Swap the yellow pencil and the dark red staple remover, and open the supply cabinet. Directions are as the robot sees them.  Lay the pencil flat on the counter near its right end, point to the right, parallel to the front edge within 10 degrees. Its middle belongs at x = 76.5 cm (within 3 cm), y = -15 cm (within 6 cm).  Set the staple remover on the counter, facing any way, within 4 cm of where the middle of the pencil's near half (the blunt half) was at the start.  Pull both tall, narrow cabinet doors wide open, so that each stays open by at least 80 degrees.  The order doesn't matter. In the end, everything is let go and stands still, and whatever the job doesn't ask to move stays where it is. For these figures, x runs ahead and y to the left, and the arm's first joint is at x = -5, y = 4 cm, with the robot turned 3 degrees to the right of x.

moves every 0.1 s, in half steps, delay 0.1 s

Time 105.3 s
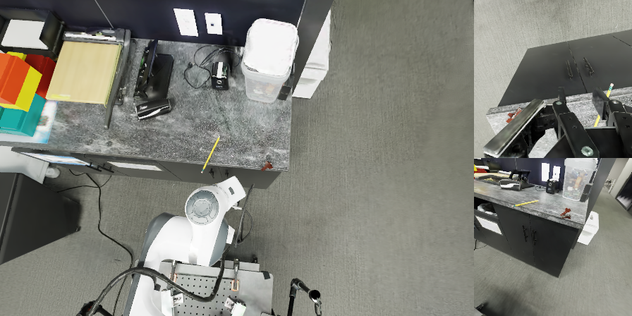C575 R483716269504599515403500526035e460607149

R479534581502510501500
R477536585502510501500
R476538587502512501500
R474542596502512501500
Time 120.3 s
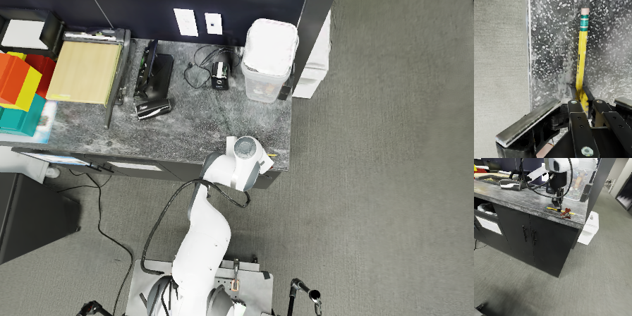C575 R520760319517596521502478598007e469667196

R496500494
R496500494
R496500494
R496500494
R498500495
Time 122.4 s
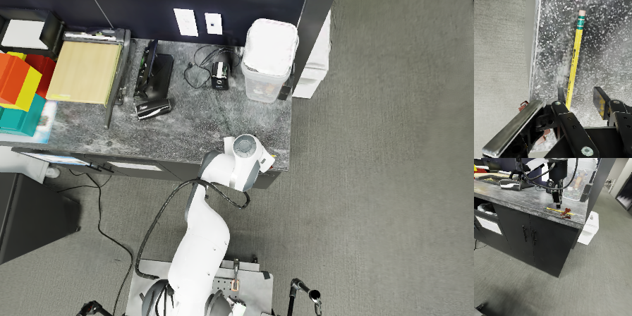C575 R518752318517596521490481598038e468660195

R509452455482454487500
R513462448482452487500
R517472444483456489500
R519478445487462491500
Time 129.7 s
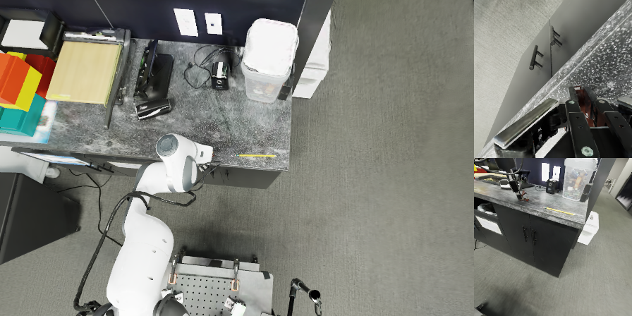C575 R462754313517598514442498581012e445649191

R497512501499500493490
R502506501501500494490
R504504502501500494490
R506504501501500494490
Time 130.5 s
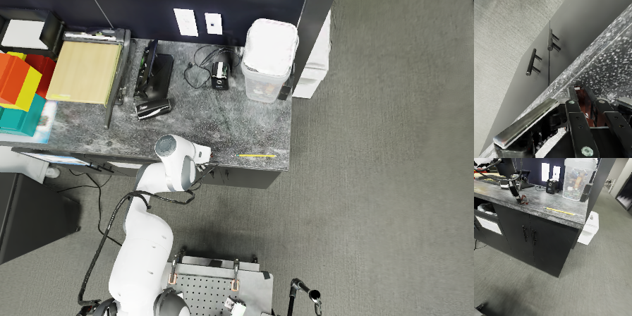C575 R461758314518597514442499581012e444653193

R507508495
R507508495
R507508495
R507508495
R507508495
R507508495
R507508495500500496528
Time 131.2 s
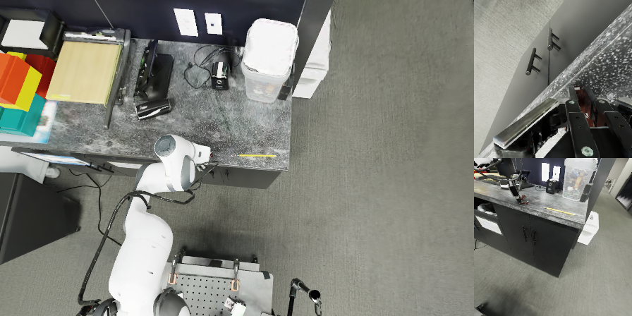C575 R461758314518597514442499581012e444653193

R507508495500500496528
R507508495500500496528
R505500498502500496519
R504488500502500496510
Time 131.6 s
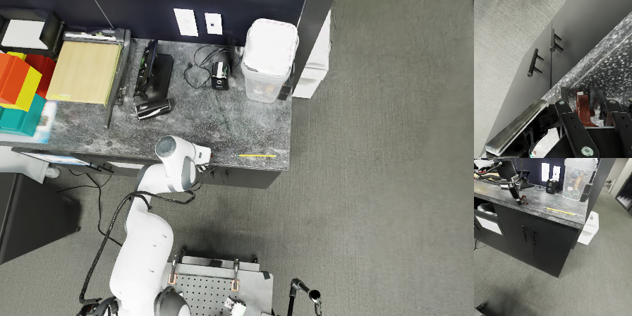C575 R461761314519597513442500581035e444654193

R501488498
R499488497
R497490496
R500490496
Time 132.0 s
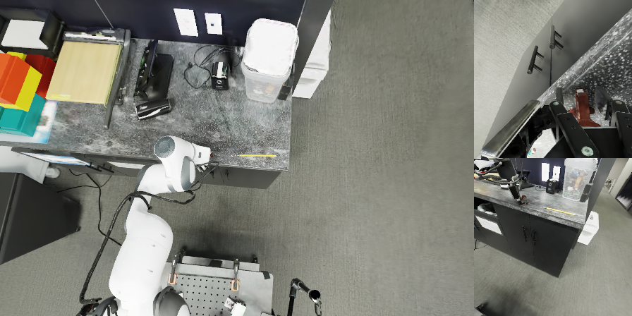C575 R462760314521597514442501581040e444654193

R500492496
R500494496
R499496493
R499498493
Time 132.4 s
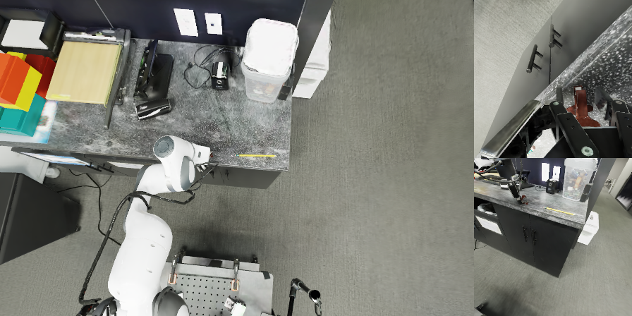C575 R462759314521597515442500581040e444653193

R480482478
R459464466
R455458442502492501500
R462458420504482500500
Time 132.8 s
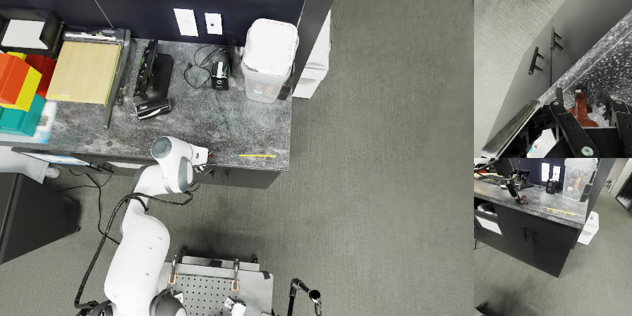C575 R459757312521597514441500581040e443650191

R480472429503486499500
R507494419504476497500
R527510415506466496500
R532516427506468496500
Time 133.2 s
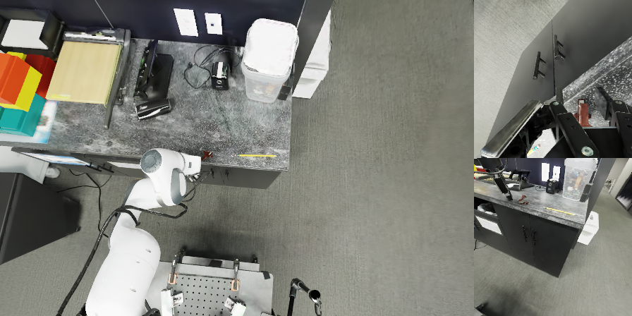C575 R455754304520596519435499576040e440639185

R539530432506464496500
R542540443509458496500
R539536459509462496500
R542548470508462497500
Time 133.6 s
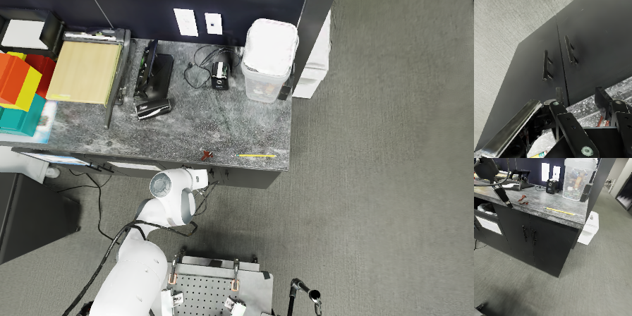C575 R461759294519595526423498563040e443633181

R544554484508462497500
R545556496508462497500
R550566503509462496500
R553576511512460495500
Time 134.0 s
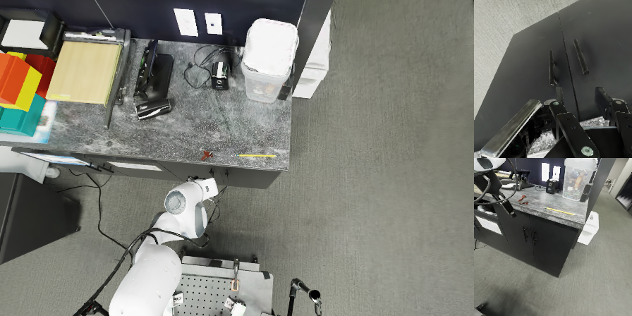C575 R467767289516593533413498548040e448634182

R551578515512462495500
R554584518512462495500
R554588523512460495500
R550578525512464495500
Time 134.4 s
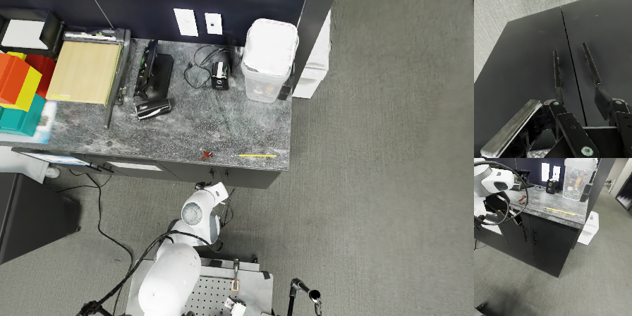C575 R473778287511591539405498531040e457639187

R549580545512466495500
R549582563512470495500
R541572570511476496500
R535568581510484498500
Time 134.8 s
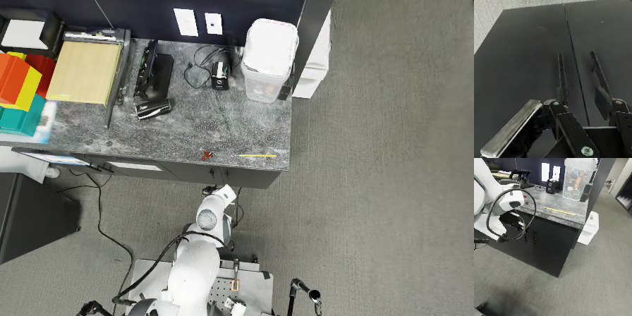C575 R479788287506590543401499515040e466648190

R529560584508490497500
R527552585507494499500
R523546579
R524542568
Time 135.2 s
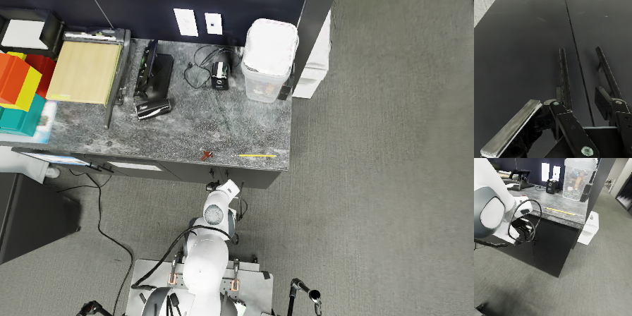C575 R481794294503589546400499510040e471657193

R527538558
R528534552
R526532547
R526530542
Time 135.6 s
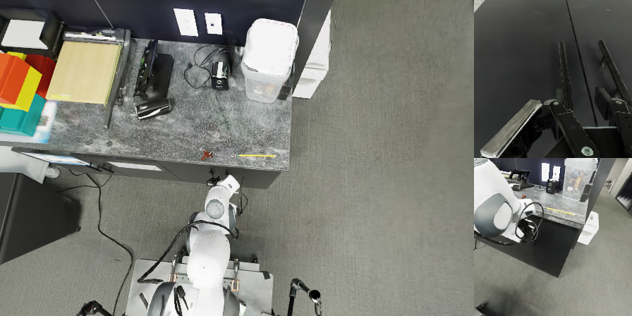C575 R481797300503588547400499509040e472663195

R524528541
R525528539
R525526535
R526522529
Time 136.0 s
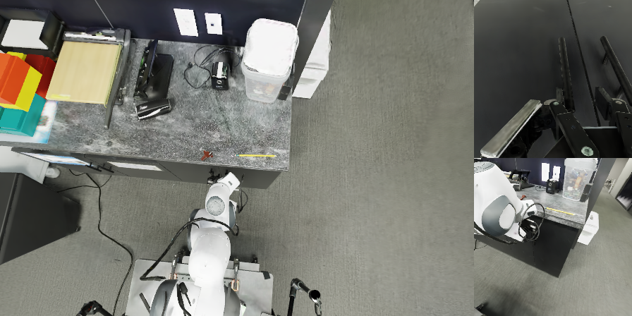C575 R481799303503588547400499509040e473666195

R524520523
R523518521
R524518519
R522518518
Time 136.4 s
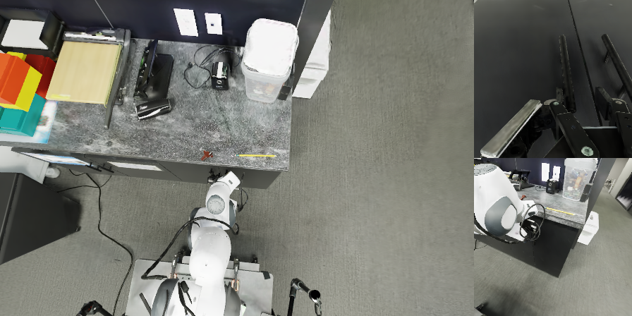C575 R481800304503588547400499509040e473668196

R521512520
R516504522
R509496518
R503494513
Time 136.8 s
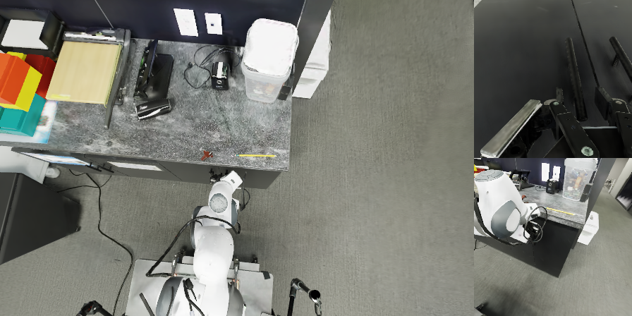C575 R484802305503588546400499509040e475671196

R497494505
R497496501
R497498496
R500498496
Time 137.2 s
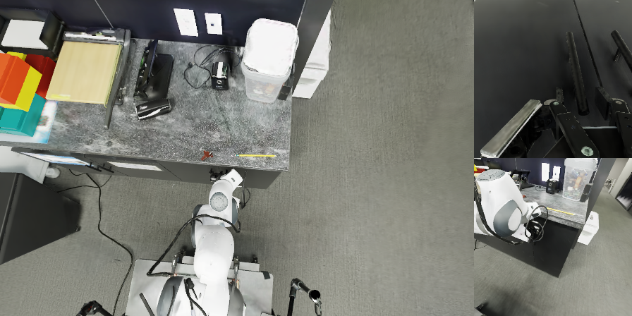C575 R484802306503588547400499509040e475671196

R500498496
R500500496
R500498496
R500498496
R500498496
R500498496
R500498496
R500498496
R500498496
R499498497
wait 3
R501496498
R501496498
hold
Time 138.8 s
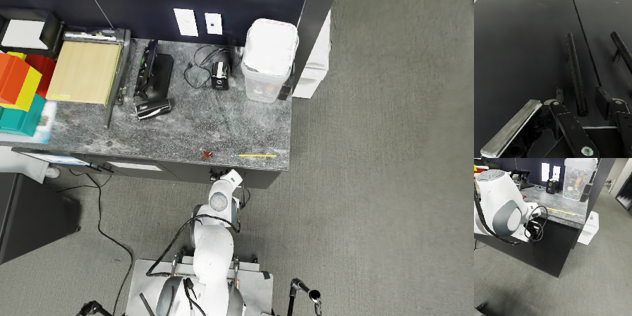C575 R484802306504588547400499509040e475671196

hold
hold
hold
hold
